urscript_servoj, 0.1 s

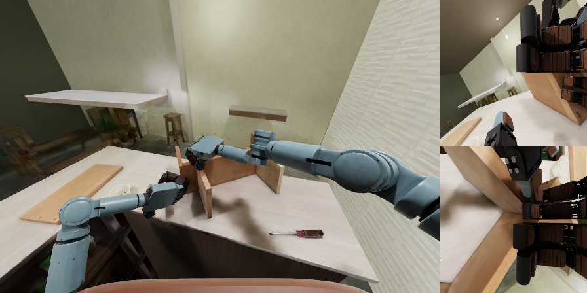R joints 1 111 109 20 -86 -30 53, 540 101 175, 0 2 -100, -85 -53 -1, 0, tips -73 -89 89, -67 -95 101, -41 -92 86, -14 -82 62, 5 -92 53. L joints -103 -82 -99 122 -56 -88 -41, 494 242 121, 84 53 9, 54 -84 -9, 112, tips -79 59 117, -103 183 107, -80 197 103, -12 82 59, 8 91 53. Torso joints 380. Base. Camera 50 1 561, 86 0 -50, 0 -100 0
servoj([0.0243, 1.9410, 1.9085, 0.3525, -1.5066, -0.5306, 0.9219]) # right
rq_move(255) # right
set_thumb([-0.073, -0.089, 0.089]) # right
set_index([-0.067, -0.095, 0.101]) # right
set_middle([-0.041, -0.092, 0.086]) # right
set_ring([-0.014, -0.082, 0.062]) # right
set_little([0.005, -0.092, 0.053]) # right
servoj([-1.8004, -1.4362, -1.7260, 2.1342, -0.9729, -1.5314, -0.7174]) # left
rq_move(60) # left
set_thumb([-0.079, 0.059, 0.117]) # left
set_index([-0.103, 0.183, 0.107]) # left
set_middle([-0.080, 0.197, 0.103]) # left
set_ring([-0.012, 0.082, 0.059]) # left
set_little([0.008, 0.091, 0.053]) # left
set_torso([0.380])
set_base([0.000, 0.000, 0.0000])

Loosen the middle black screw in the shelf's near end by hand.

set_thumb([-0.072, -0.089, 0.090]) # right
set_index([-0.068, -0.096, 0.101]) # right
set_ring([-0.014, -0.081, 0.062]) # right
servoj([-1.8029, -1.4376, -1.7211, 2.1219, -0.9758, -1.5290, -0.7092]) # left
rq_move(61) # left
set_index([-0.102, 0.180, 0.109]) # left
set_middle([-0.078, 0.195, 0.104]) # left
set_ring([-0.012, 0.082, 0.060]) # left
set_little([0.008, 0.092, 0.053]) # left
set_base([0.000, 0.000, -0.0002])
